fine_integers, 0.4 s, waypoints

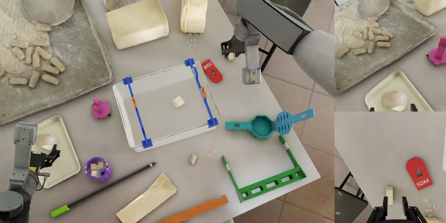R 573 -346 60, 14 0 -99, 30 95 4, 26. L 500 273 80, 68 -15 -72, -43 -88 -22, 70. Camera 181 27 968, 30 -12 -94, -38 -93 0
57281,-34608,6050,4581,29707,276,2582,50036,27278,8045,-27724,7665,-11635,7007

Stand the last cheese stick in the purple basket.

57634,-35704,4118,4011,29559,-258,2721,50047,27263,8039,-27726,7661,-11633,7040
